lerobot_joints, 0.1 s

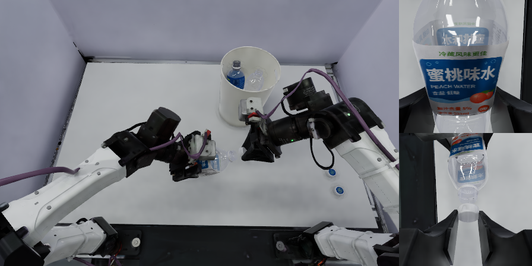R joints 26 79 82 -67 -46 -45, 206 -86 261, -3 79 -61, 99 -6 -13, 27. L joints -40 75 58 -34 34 35, 201 39 164, 4 -75 -66, -100 -5 0, 54. Camera -27 29 799, 47 0 -88, 2 -100 1
{"right_j1.pos": 26.2, "right_j2.pos": 78.6, "right_j3.pos": 82.0, "right_j4.pos": -66.6, "right_j5.pos": -46.3, "right_j6.pos": -44.6, "right_grip.pos": 29, "left_j1.pos": -40.0, "left_j2.pos": 75.4, "left_j3.pos": 57.8, "left_j4.pos": -33.9, "left_j5.pos": 34.2, "left_j6.pos": 35.4, "left_grip.pos": 58}

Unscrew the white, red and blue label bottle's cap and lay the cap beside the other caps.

{"right_j1.pos": 25.0, "right_j2.pos": 78.5, "right_j3.pos": 81.1, "right_j4.pos": -66.7, "right_j5.pos": -45.6, "right_j6.pos": -44.7, "right_grip.pos": 0, "left_j1.pos": -39.9, "left_j2.pos": 75.6, "left_j3.pos": 57.7, "left_j4.pos": -33.5, "left_j5.pos": 34.0, "left_j6.pos": 35.3, "left_grip.pos": 16}
